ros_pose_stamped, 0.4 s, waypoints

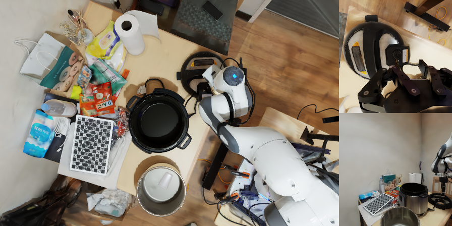R 434 -290 164, -2 2 -100, -40 92 3, 52. Camera 576 -73 1238, 1 -3 -100, -91 -41 0
pose: {position: {x: 0.4339, y: -0.2896, z: 0.1638}, orientation: {x: 0.203, y: -0.979, z: -0.012, w: 0.010}}
gripper: {position: 0.0519}

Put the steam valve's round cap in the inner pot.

pose: {position: {x: 0.4467, y: -0.3054, z: 0.1670}, orientation: {x: 0.218, y: -0.976, z: 0.001, w: 0.003}}
gripper: {position: 0.0522}
